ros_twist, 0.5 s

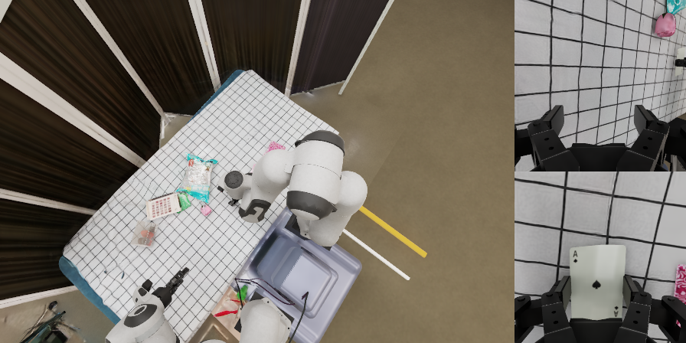R 353 -158 16, 1 0 -100, -2 -100 0, 52. L 356 260 97, -5 -64 -77, -6 -76 64, 71. Camera 161 -18 1190, 15 -24 -96, -85 -53 0

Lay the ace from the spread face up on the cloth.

right_twist: {linear: {x: -0.003, y: 0.032, z: 0.050}, angular: {x: 0.00, y: 0.00, z: 0.00}}
right_gripper: {position: 0.043}
left_twist: {linear: {x: 0.000, y: 0.000, z: 0.000}, angular: {x: 0.00, y: 0.00, z: 0.00}}
left_gripper: {position: 0.071}
